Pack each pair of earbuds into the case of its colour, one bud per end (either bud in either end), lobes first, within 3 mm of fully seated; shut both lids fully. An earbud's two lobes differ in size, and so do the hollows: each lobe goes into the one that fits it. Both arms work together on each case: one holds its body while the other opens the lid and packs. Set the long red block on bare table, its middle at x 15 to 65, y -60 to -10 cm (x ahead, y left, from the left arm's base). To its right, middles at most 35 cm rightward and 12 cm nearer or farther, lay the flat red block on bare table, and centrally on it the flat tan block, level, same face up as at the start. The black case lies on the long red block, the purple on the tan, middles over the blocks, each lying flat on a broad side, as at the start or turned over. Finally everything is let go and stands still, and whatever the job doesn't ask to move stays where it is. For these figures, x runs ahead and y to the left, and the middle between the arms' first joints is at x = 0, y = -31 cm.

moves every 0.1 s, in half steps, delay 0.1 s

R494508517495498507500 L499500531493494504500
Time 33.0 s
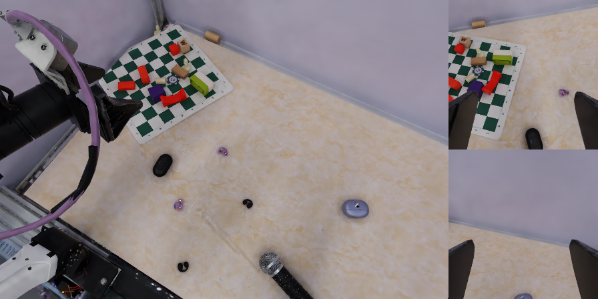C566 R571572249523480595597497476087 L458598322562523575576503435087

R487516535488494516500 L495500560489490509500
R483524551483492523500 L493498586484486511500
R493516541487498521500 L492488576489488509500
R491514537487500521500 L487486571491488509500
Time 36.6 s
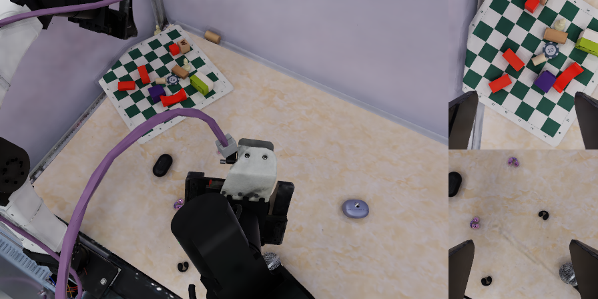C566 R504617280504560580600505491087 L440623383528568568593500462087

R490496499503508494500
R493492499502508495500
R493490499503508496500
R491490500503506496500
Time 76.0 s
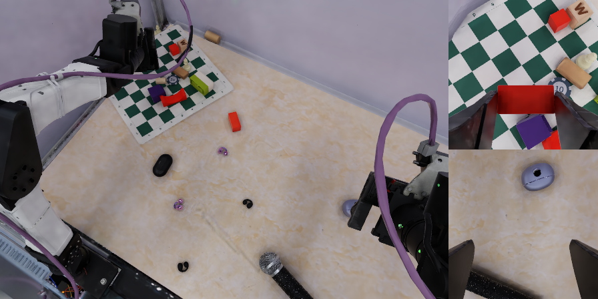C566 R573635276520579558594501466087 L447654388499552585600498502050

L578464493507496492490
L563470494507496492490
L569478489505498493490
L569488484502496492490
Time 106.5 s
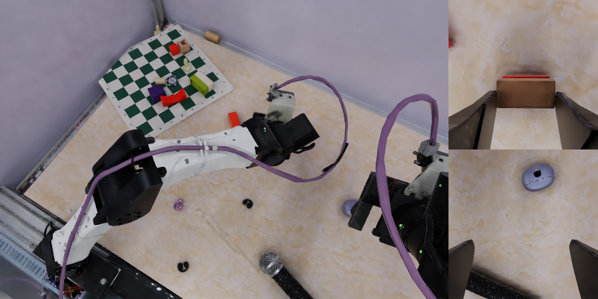C566 R573635276519579558594502466087 L531676333513574566598500481052

L497524499
L498508501
hold
L498502501500500500524
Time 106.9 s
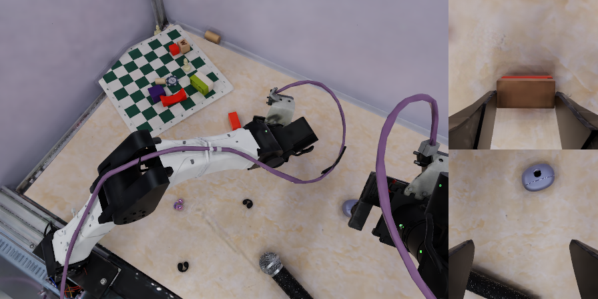C566 R573635276519579558594502466087 L531679333512575565598501480052

L497502499500500500524
L497502499498500501523
hold
L503494501
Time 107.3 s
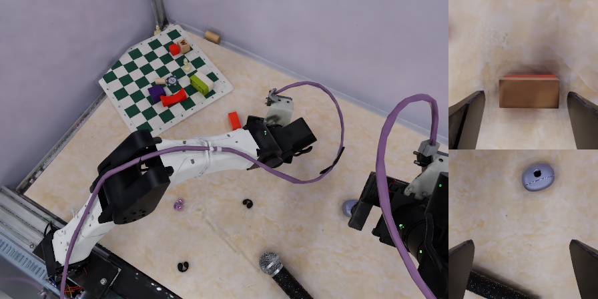C566 R573635276519579558594502466087 L530681333512576564598501480074

L503492501
L503492501
L503492501
L503492501
L503492501
L505492502
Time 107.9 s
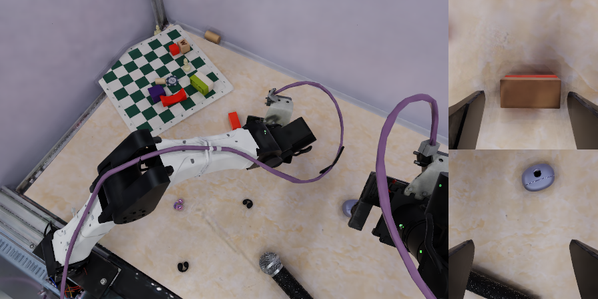C566 R573635276519579558594502466087 L530681333511576564598502480074

L505492502
L505492502
L503496501
hold
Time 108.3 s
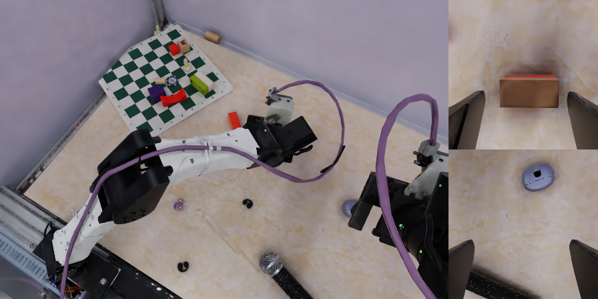C566 R573635276519579558594502466087 L530680333512576564598501480074

hold
R503510505495514507484 L503482501
R508520514492528514484 L503464501
R511530519488540520488 L503444501
R514540517485548522500 L500430500
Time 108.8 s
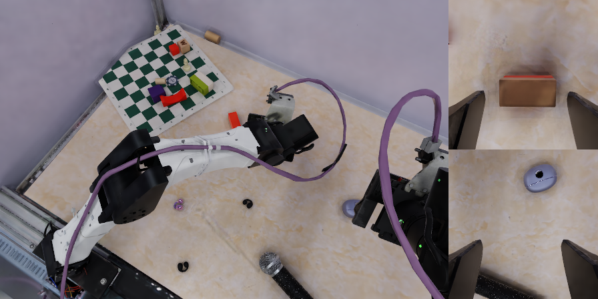C566 R573636278519580556592505462072 L531678333512576564598501480074

R517540509484550520500 L495416496
R519534505485550518500 L493402495
R518526499486544512500 L489408492
R519530501486548512500 L486432492
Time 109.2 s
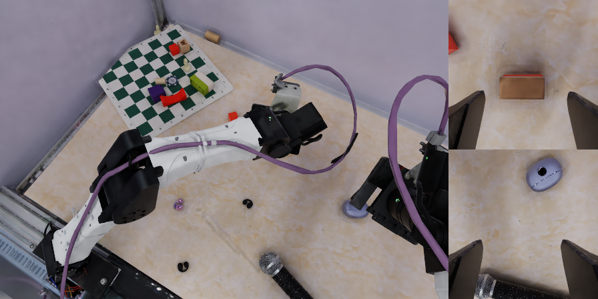C566 R575642282521586547582511444072 L532667334513575565598500480074

R522534502485552511500 L483464491
R524542505484556511500 L483480491
R525548504482560512500 L490480494
R525550500483560510500 L495478496
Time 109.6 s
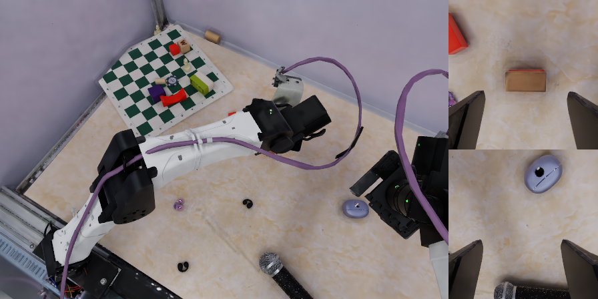C566 R577647285524590538568513428072 L531663333511576564598502480074

R527548499482562508500 L496476497
R528548496482562505500 L499476498
R529548498481562504500 L499476498
R528552493482562501500 L499478498
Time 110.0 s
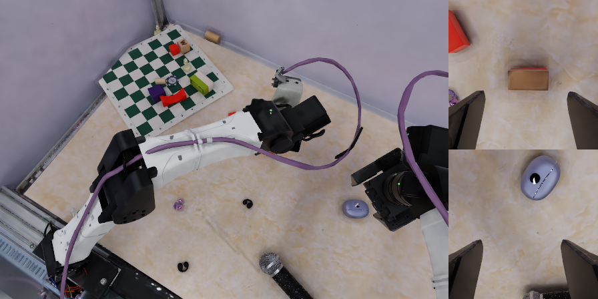C566 R580654289527593526546511412072 L531663333510577563598503480074

R529554491481562499500 L500478500
R532558487480562497500 L502486499
R534560488480564497500
R530560483484552495500 L499510498
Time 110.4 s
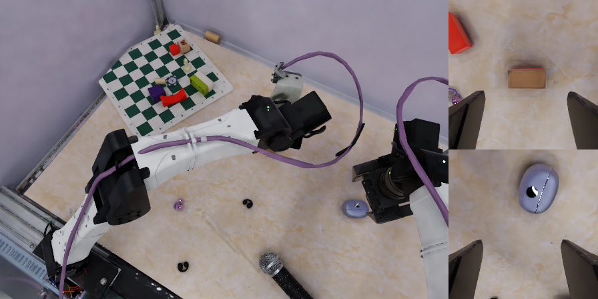C566 R583662292529595513521507402072 L531659333512575564598501480074

R521554477485538494500 L499512498
R515546473487524493500 L498512501
R512540473487518493500 L500512500
R511544475487514493500 L498512501
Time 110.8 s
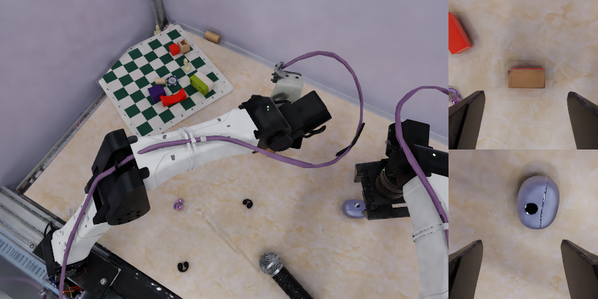C566 R585668292531595506504505400072 L531659333513575564598500480074

R511544475487512493500 L499512498
R510542474487510493500 L500512500
R510540474487508493500 L500510500
R511538475487508493500 L498510501
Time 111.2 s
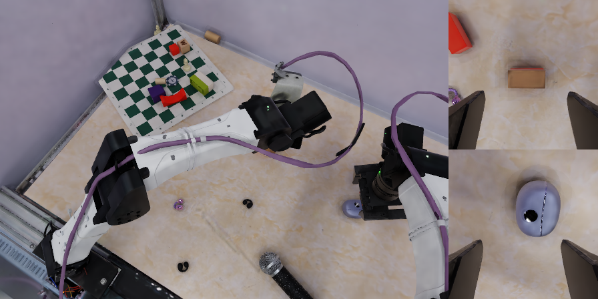C566 R585672292531595504500504400072 L531659333513575564598500480074

R511536475486506496500 L498510501
R509532475486506496500 L500510500
R508526473486504496500 L499510498
R508520473488504495500 L499510498
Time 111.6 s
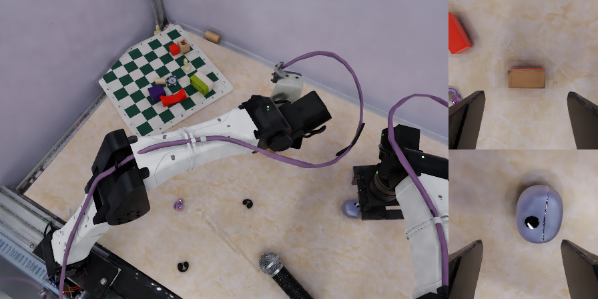C566 R586675293531595504499504400072 L531659333513575564598500480074

R507520471488504495500 L498510501
R507518471486504496500 L498510501
R506514474488504495500 L498508501
R506506483491502496500 L500508500
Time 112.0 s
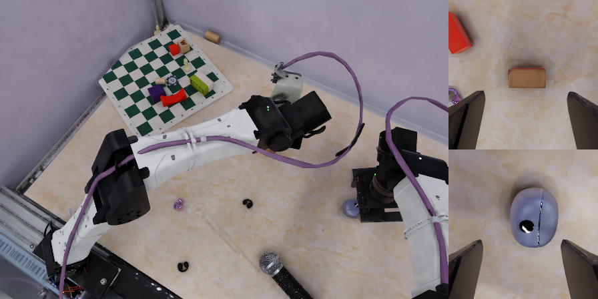C566 R586676291532595501498502400072 L530659333512576564598501480074

R504504486494502497500 L502506499
R500504488 L503504501
R498504492 L501504502
R499504494 L501504502
